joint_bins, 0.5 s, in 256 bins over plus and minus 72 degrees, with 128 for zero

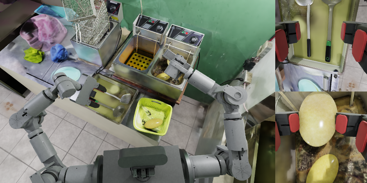R joints 23 91 -10 -49 -101 -82 -87, 740 -305 270, 59 -18 -79, -60 -75 -27, 57. L joints -21 61 -4 -84 -103 89 62, 515 270 190, 21 -20 -96, -82 50 -29, 106. Camera -14 12 1239, 47 -2 -88, -7 -100 -2

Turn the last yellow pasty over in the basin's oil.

127 129 125 111 112 125 239 112 128 128 128 128 128 128 128 255
